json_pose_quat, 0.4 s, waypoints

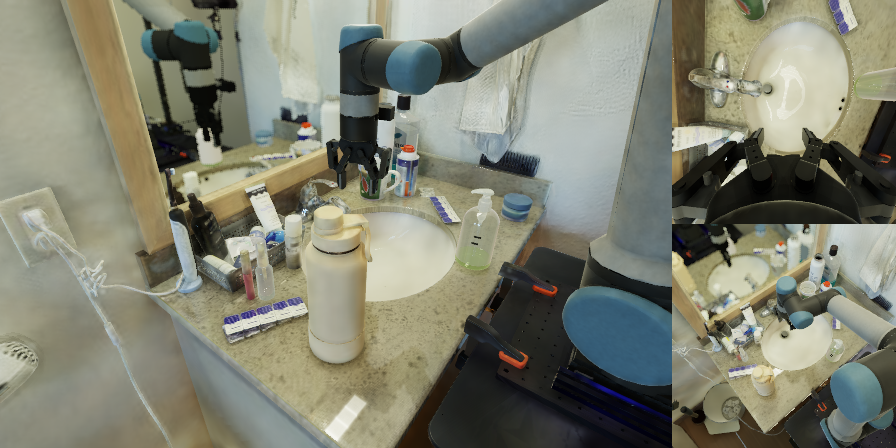R 527 -9 167, 0 0 -100, -99 -17 0, 61. Camera 121 582 499, 53 -67 -51, -79 -62 0
{"arm": {"position": [0.527, -0.009, 0.167], "rotation": [0.002, 0.765, -0.644, 0.000], "gripper": 0.061}}

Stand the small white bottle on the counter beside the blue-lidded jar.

{"arm": {"position": [0.600, 0.118, 0.165], "rotation": [0.002, 0.766, -0.643, -0.001], "gripper": 0.058}}
